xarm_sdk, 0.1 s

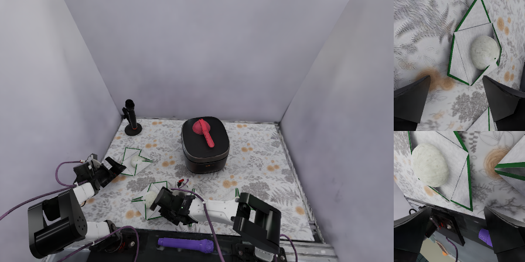R 126 128 50, 30 49 -82, -26 -78 -57, 91. L 303 405 48, 79 1 -61, 43 -72 55, 92. Camera -72 -45 850, 66 4 -75, 7 -100 1
right.set_servo_cartesian([126.2, 128.4, 49.8, -145.3, -6.2, -22.8])
right.set_gripper_position(845)
left.set_servo_cartesian([303.5, 404.7, 47.7, 137.8, -35.0, 58.1])
left.set_gripper_position(846)

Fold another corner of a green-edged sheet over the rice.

right.set_servo_cartesian([134.2, 135.2, 43.3, -147.4, -6.9, -21.6])
right.set_gripper_position(850)
left.set_servo_cartesian([315.3, 394.8, 49.3, 137.9, -36.0, 60.0])
left.set_gripper_position(850)
